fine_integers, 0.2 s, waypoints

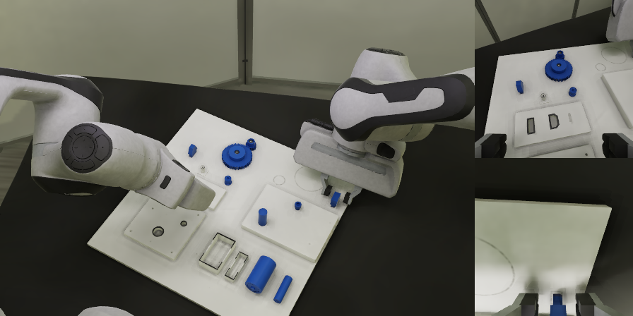R 525 -70 23, -46 18 -87, -36 -93 0, 29. L 486 224 101, 47 -32 -82, -56 -83 0, 78. Camera -125 64 955, 61 5 -79, 9 -100 0
52465,-7032,2321,-28994,5383,7699,2931,48642,22354,10127,27189,-8383,8493,7795

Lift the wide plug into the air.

52465,-7032,2321,-28995,5359,7697,0,48655,22352,10129,27185,-8380,8494,7800
